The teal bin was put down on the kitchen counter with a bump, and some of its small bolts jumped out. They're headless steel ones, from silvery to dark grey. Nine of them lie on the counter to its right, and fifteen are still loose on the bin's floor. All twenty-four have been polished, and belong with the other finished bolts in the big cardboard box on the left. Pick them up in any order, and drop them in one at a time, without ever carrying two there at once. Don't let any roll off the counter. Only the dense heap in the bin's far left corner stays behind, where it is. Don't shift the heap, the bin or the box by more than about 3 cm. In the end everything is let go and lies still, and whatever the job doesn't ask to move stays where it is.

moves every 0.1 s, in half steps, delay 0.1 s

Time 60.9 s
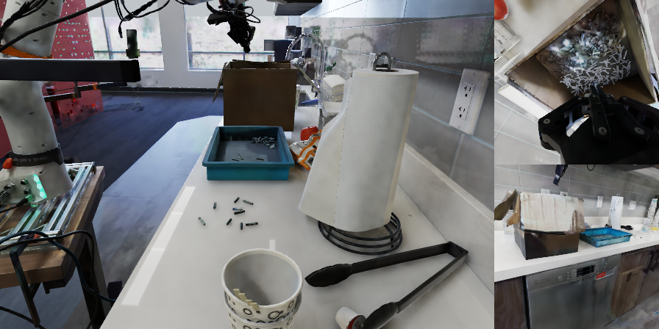C523 R503510583532591526421511560005e392457487

hold
R498504498
R499504492498496502521
R497502484496492503521
R496500456493488503519
R495498432491484504510
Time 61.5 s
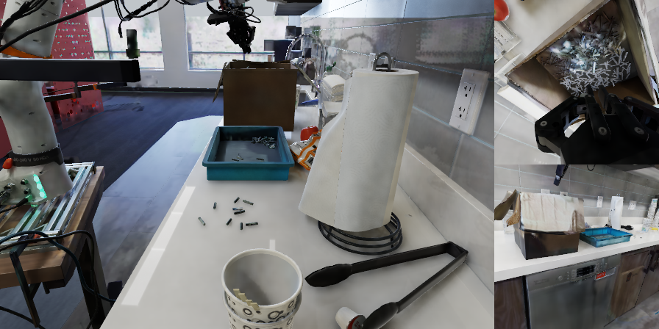C523 R502511582531592524420512559021e392457486

R491500410491482504500
R488504403493482505500
R482506406495484505500
R479516408493482505500
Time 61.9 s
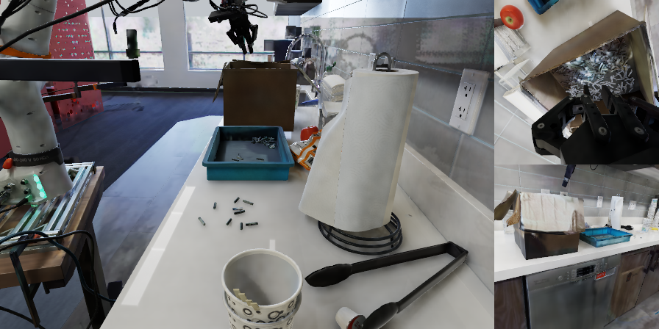C523 R503511570529593521416514553026e390454482

R475526411493482505500
R476532417493480505500
R477544423493480505500
R482552428493478505500
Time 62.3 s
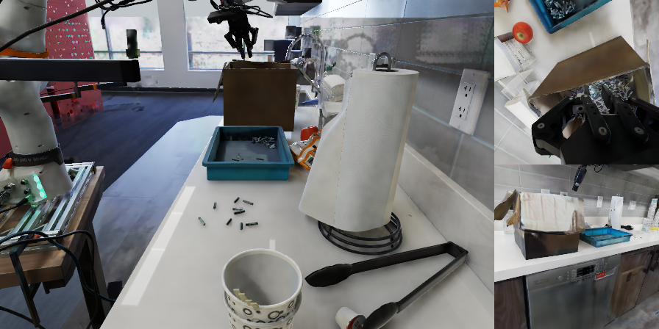C523 R502515555525595518412515545026e386450477

R486556436495480505500
R489560439495478505500
R491560441496478503500
R496558446496478503500
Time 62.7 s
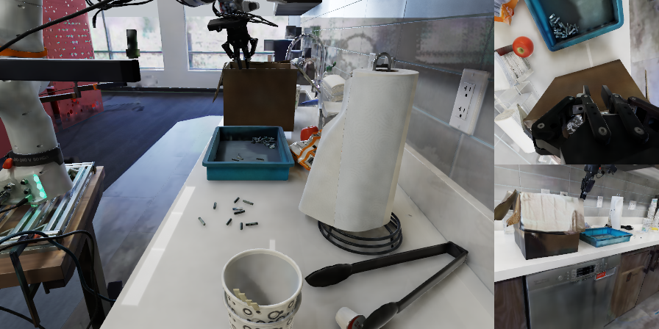C523 R499524543519597513408513536026e384449474

R498558445496478503500
R498558445498478500500
R501556449498478500500
R500556447498478500500
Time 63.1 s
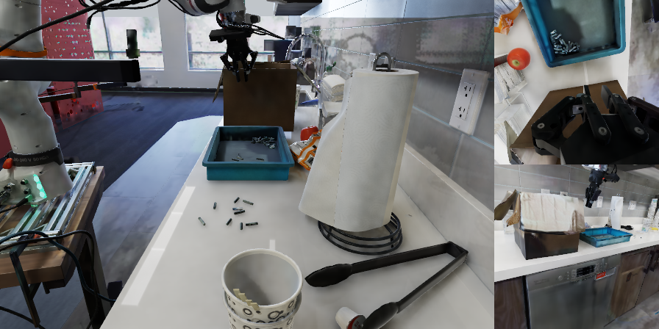C523 R498534533514599509404511526026e384448472

R500556447498478502500
R503554449498478500500
R505556448500478500500
R507558448500478500500
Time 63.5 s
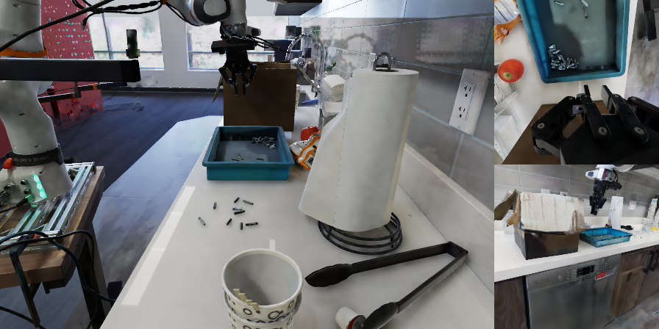C523 R496544522509599506402508516026e384448470

R509558450500478500500
R509560451500478500500
R513564451500478500500
R516564454500480500500
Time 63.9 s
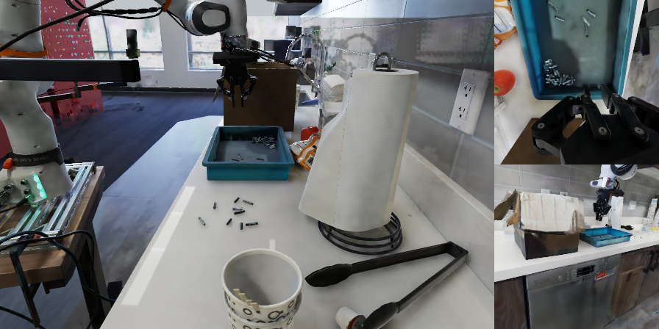C523 R494553511505600503400505506026e385448468

R518570454498480500500
R520572454498480500500
R522572455498480498500
R524576455500482498500
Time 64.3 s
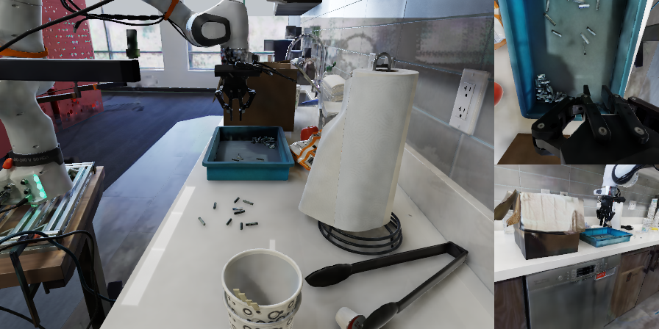C523 R492562502501600501400501497026e387449467

R524580455500482498500
R525578459500484498500
R526558477502488498500
R528554489501488496500
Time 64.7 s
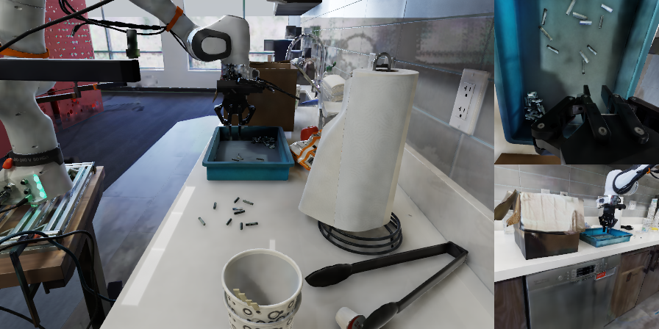C523 R491573493498600499400498491026e391451465

R530548496501490496500
R528548499501490496500
R528548499503490495500
R529540501503492493500
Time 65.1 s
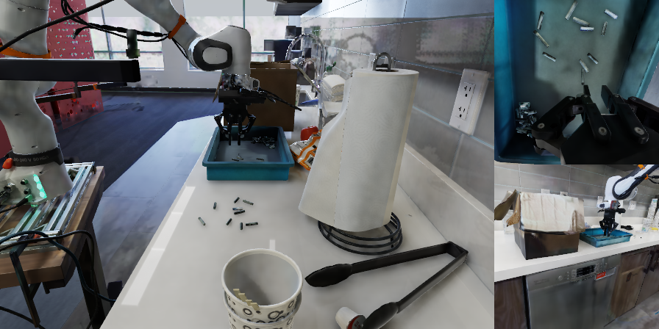C523 R491579490497600498401496488026e394453465

R529536505503494493500
R530530509503494493500
R529526511505496493500
R529526513505496493500
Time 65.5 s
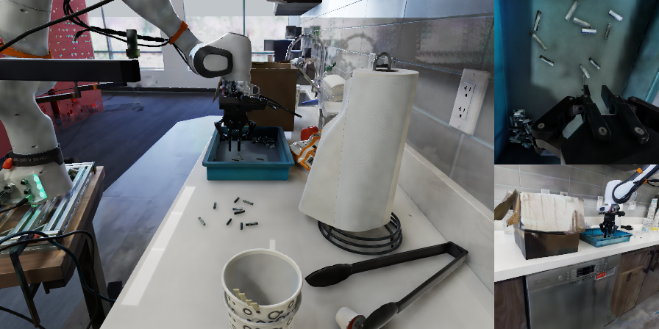C523 R491583488496600497401496486026e396454464

R529526513505496493500
R529526513503496493500
R529524513503496493500
R530520511503496493500
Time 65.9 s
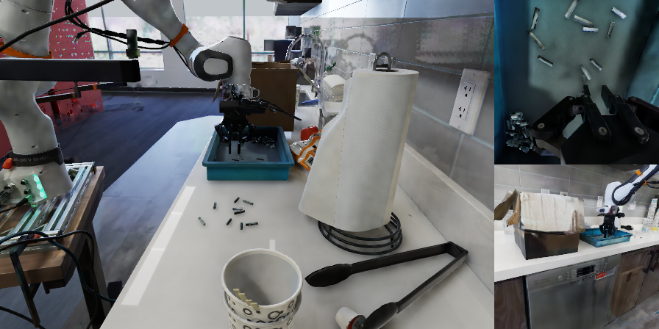C523 R491586488496600497401496486026e397455464

R531514513505496493500
R531514513505496493500
R531514513505498493500
R529514513505498493500
R525514512503498495500
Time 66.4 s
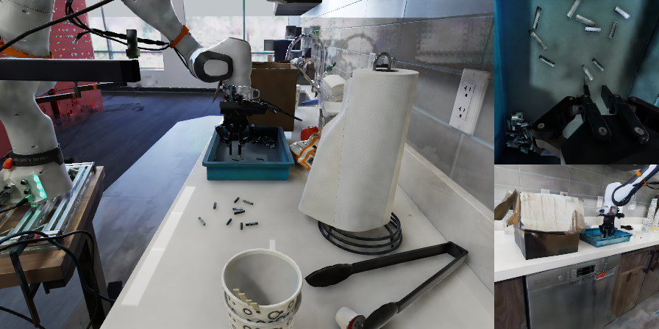C523 R492586489498600498401497485026e397456464

R518514511
R512510508
R509502506
R500500500
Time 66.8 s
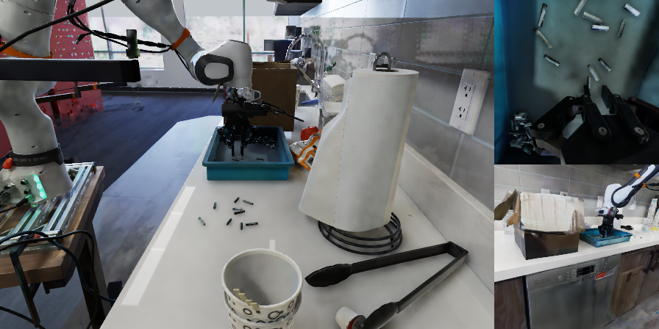C523 R494588489499600499401499485026e399457464

hold
hold
hold
R500500500500500500474
R500500500500500500474
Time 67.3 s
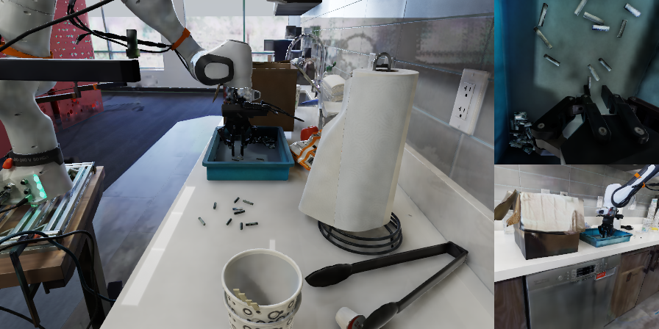C523 R494588489499600499401499484024e399457464

R498500500500500500478
R496500499500500502488
R496500501500500502495
R496500501500500502495
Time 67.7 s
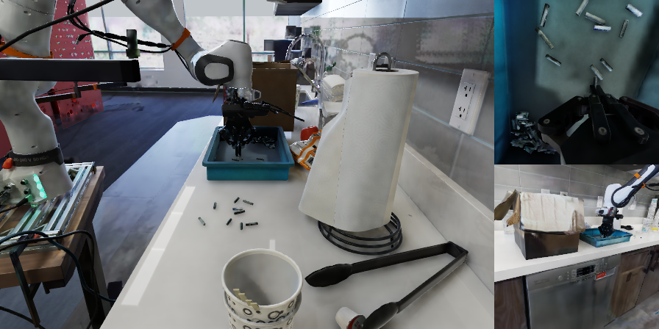C523 R494588489500600499401500484005e399457464

R496500501500500502495
R496500501
R496500501
R496500501
R496500501
R496500501
R496500501
R496482501
R496464501
R502430530
R507396560
R509402557
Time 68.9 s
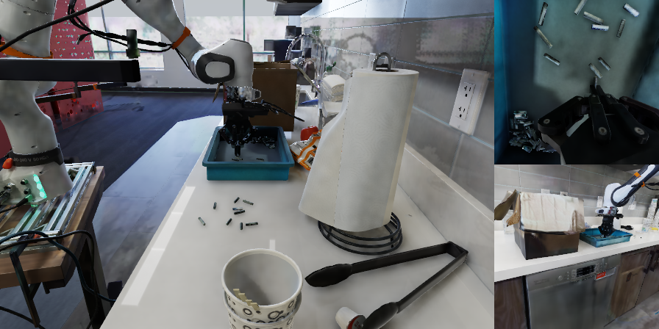C523 R494586490498600499401498483005e398456464

R506420542
R501450518497506496495
R499470506497506496495
R500478502498506498495
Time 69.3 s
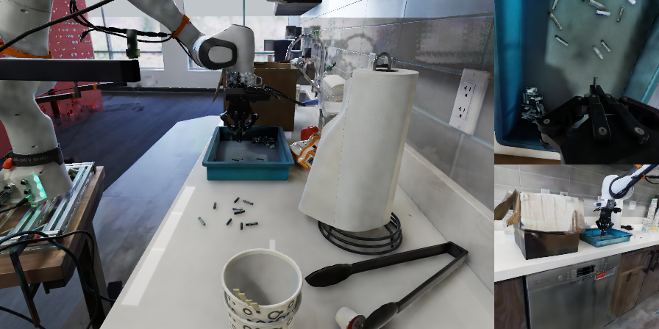C523 R495577496498600500402498482005e396455465

R500478502497506496495
R500478502
R500480502
R498486498
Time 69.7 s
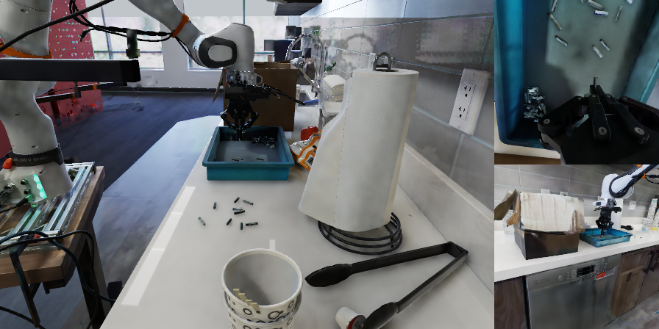C523 R495576497499600499401499484005e395454466

R497494496
R497502496
R497506496
R495508497
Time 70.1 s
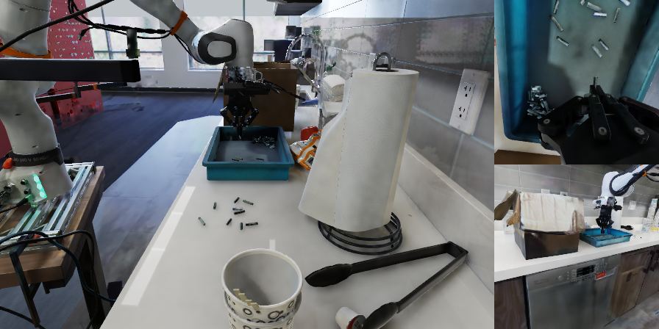C523 R495574497500600498401499485005e394453466

R496506499
R498504500
hold
hold
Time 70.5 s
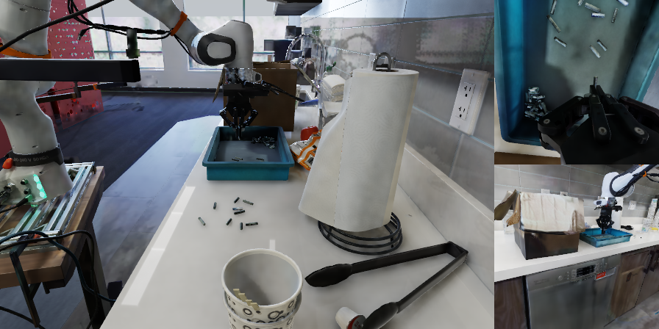C523 R494575496499600498401499485005e394453466

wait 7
R503482504
R503462504
R503424516504500497495
R503392526
R499368549507502497495
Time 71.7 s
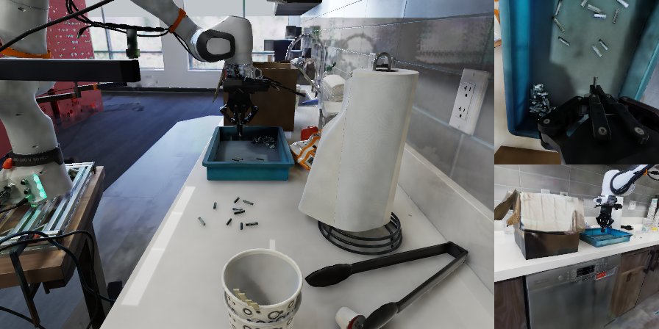C523 R496570497501600499401501485005e392452466

R499356569509502496495
R499360590511504494495
R499370604513504493495
R501384616513506493495
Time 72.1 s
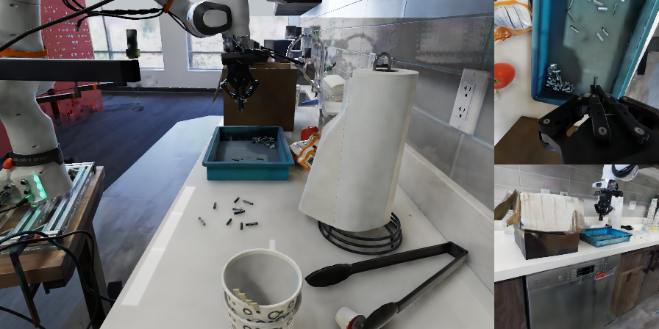C523 R497550507508600502402508485005e385448467

R502394622515506493495
R506404627515506493495
R508410631517506493495
R511414632517506493495
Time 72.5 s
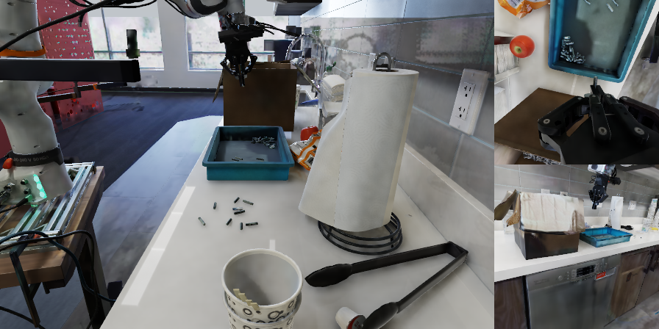C523 R498533525516598508402517487005e381446469

R513416634519506492495
R515428621517506493495
R519442610515506495495
R523454600513506495495
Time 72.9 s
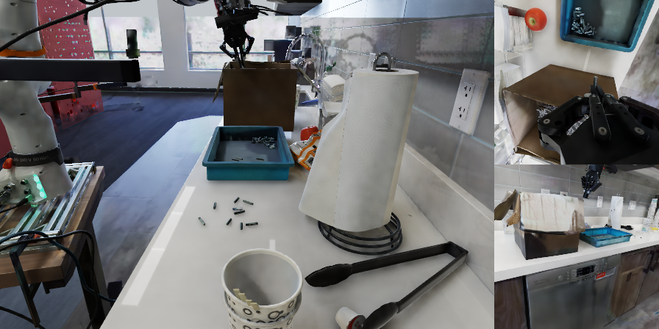C523 R497520544523596515404525490005e380447472

R527474570510504498495
R530482572507504497495
R533486577507504497495
R533484589509504494495
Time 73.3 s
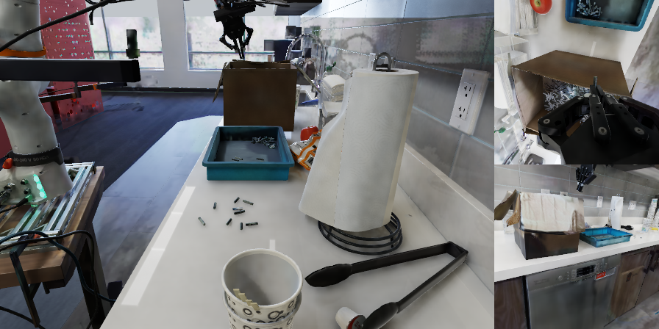C523 R497514555526595520404528492005e381448475

R533488602511504494495
R533494600509504494495
R533498591507504497495
R533502577507504497495
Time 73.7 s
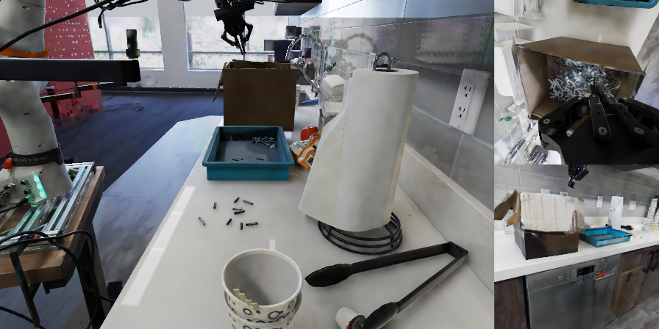C523 R498511568530593523405532494005e384450478

R533504565506504499495
R532506551506502499495
R530508543
R527508536
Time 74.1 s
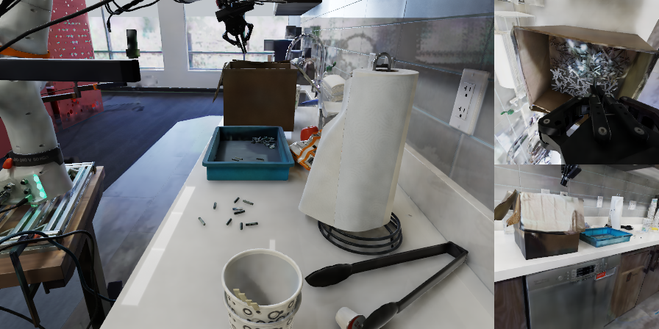C523 R499510576532592525406534495005e388453481

R526508532504504499495
R524508530
R524508530
R524508528
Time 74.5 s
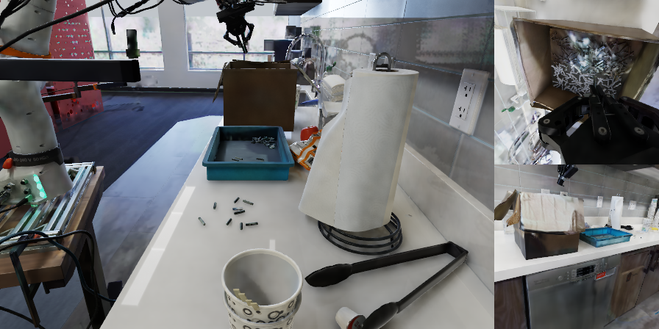C523 R500510580533591526406535496005e390454483

R523508524
R521510516
R520510510
R520510507
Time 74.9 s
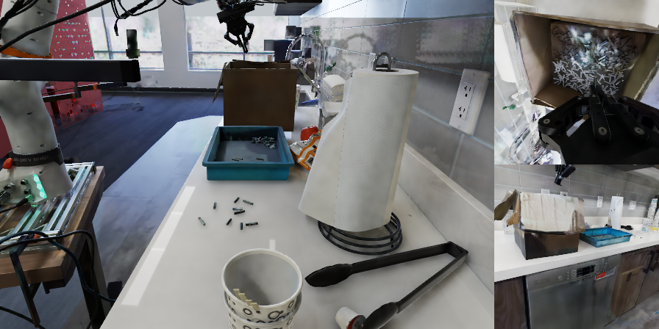C523 R501510583533591526407535496005e391456484

R519510505
R519510505
R515510503
R511508502
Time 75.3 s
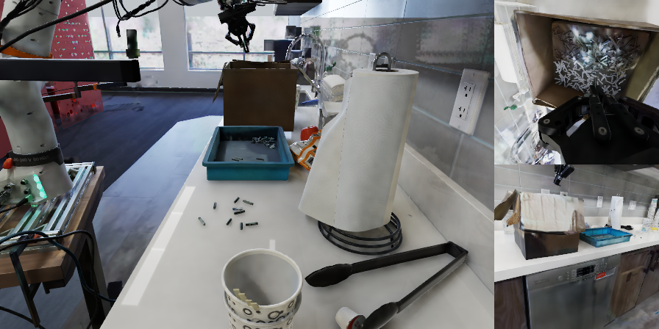C523 R502511583533590527407535497005e392457485

R502504500
hold
R496496499
R495496497
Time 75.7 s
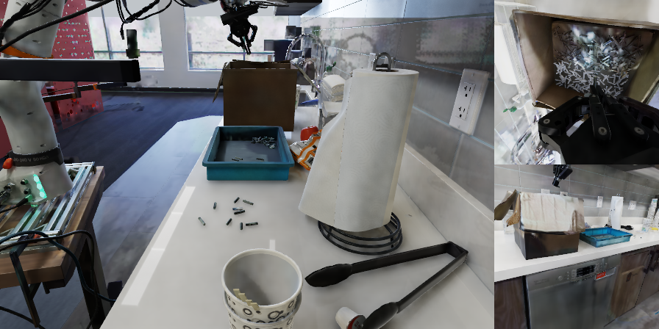C523 R504512584533591526406534497005e394458486

R495498497
R497500496
R497502496
R497502496
R497502496
R497502496
R498502490500500500515
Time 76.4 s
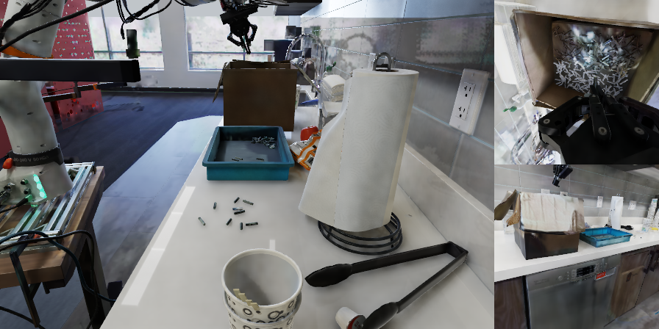C523 R503511584532591526406534497005e394458486

R499502482498502502515
R503502453497504505514
R506502424497504507500
R505500430499504506500
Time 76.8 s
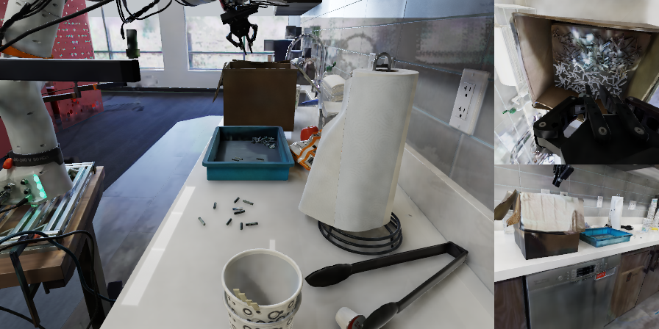C523 R504512582532591525406533498020e394458485

R501502418499502506500
R496506413500500508500
R492510406498500509500
R493520398498500509500
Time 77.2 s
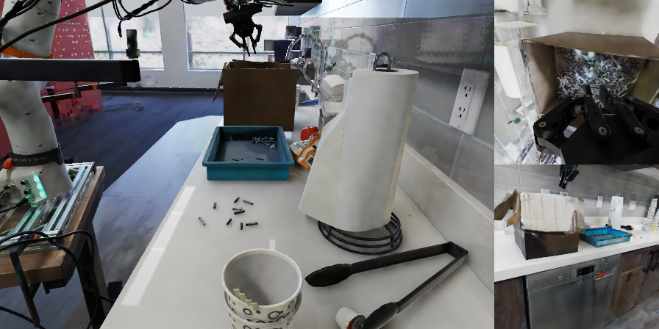C523 R507513571530593523405531501020e393456482

R493526396498502509500
R491532398498502509500
R492538402498502509500
R492542404498502509500
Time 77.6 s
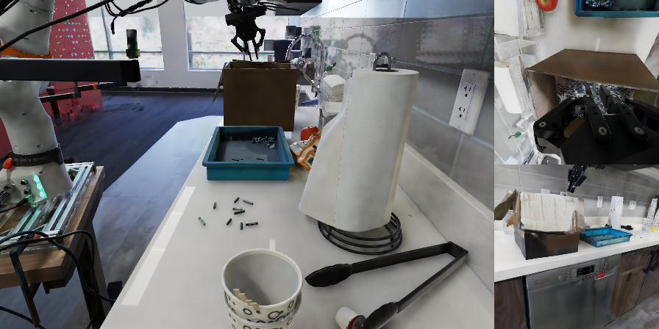C523 R509517557527594520404527502020e391454477

R493544408500502508500
R495546409500502508500
R497546409500502508500
R498544413500502508500
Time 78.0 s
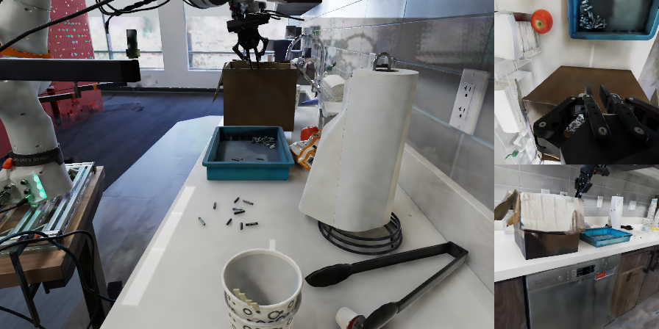C523 R510524544523596516403522504020e391453474

R498542413500502508500
R498542413500504508500
R498540415500504508500
R498542415500504508500
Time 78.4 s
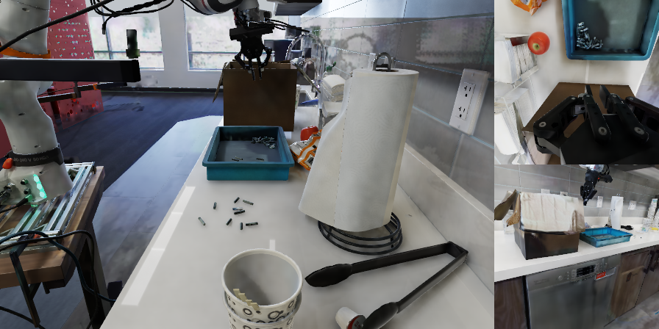C523 R511531531519597512402518507020e392453471

R498542415500502508500
R499542417500502508500
R501544416500502508500
R503546416502504510500
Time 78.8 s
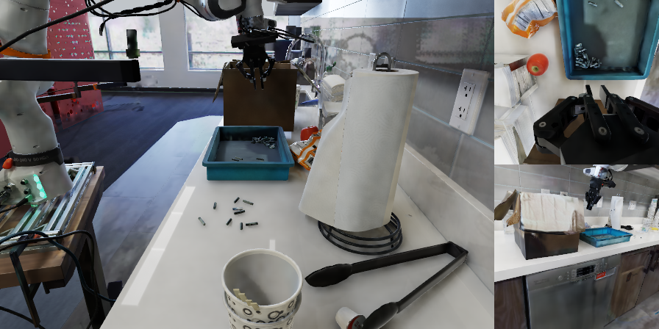C523 R512538517515598509402514510020e392453469

R503548420502504510500
R505550420502502510500
R508552421501502508500
R510552423501502508500
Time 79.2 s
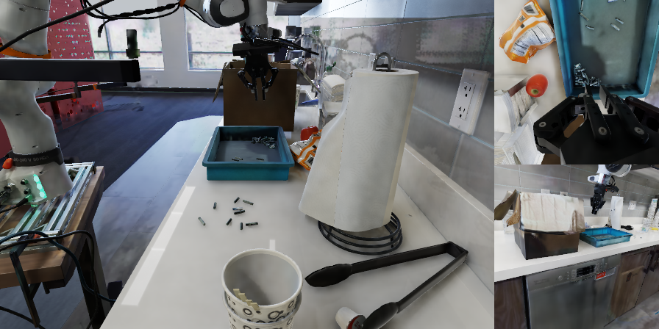C523 R513545504511599506401510513020e394453466

R510552423500502508500
R512554424500502508500
R512554424500502508500
R512556424499502506500
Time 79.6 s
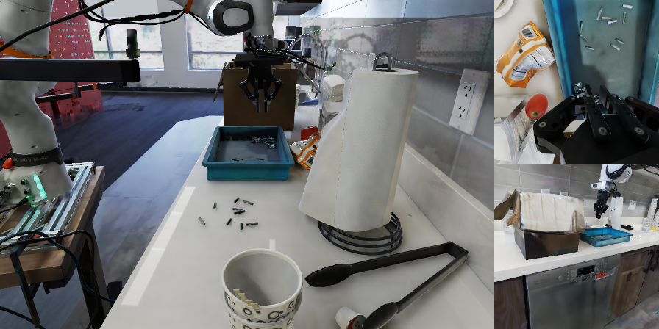C523 R514552492507600504401506516020e397455464

R514558422499502506500
R516558424
R519564427499500504500
R522566433
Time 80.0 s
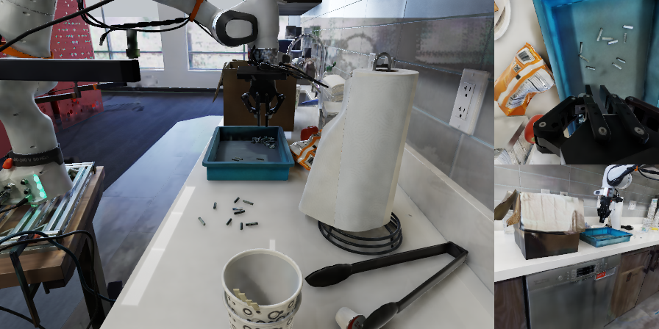C523 R514561481502600502402502519020e400458461

R524564443498500500500
R528552456
R529546468
R529540478
